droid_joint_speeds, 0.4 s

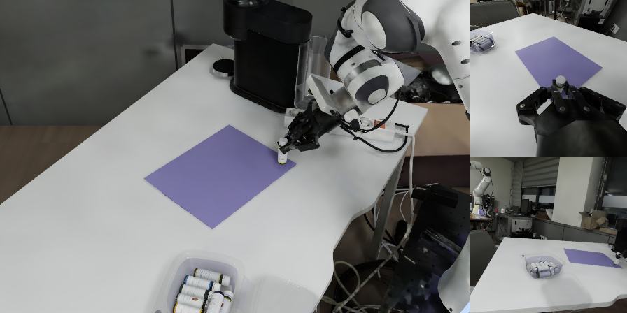R joints -15 43 -27 -118 93 111 29, 537 -240 67, 62 52 -59, 64 -77 0, 23. Camera 112 762 962, 38 -66 -65, -87 -50 0

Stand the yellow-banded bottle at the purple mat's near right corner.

[-0.02, 0.03, 0.01, 0.02, 0.03, -0.02, -0.03, 0.33]
